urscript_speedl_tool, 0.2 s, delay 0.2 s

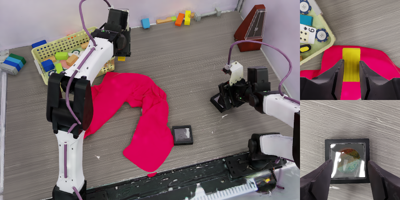R 290 901 583, -40 67 62, 84 0 54, 54. L -105 791 715, 4 73 68, 100 -1 -5, 25. Camera 943, 0 84 53, 100 0 0

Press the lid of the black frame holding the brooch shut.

speedl(in_tool([-0.004, -0.002, 0.000, 0.00, -0.02, 0.00]), a=5) # right
rq_move(100) # right
speedl(in_tool([0.024, -0.092, 0.025, 0.10, 0.00, -0.13]), a=5) # left
rq_move(220) # left
